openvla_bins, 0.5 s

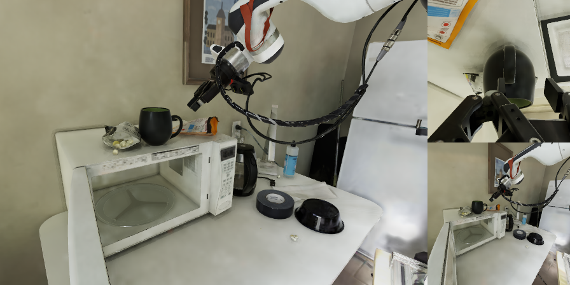R -68 -117 722, -68 73 1, 30 29 -91, 50. Camera 534, 5 -96 -29

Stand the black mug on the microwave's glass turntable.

119 147 136 129 121 126 145
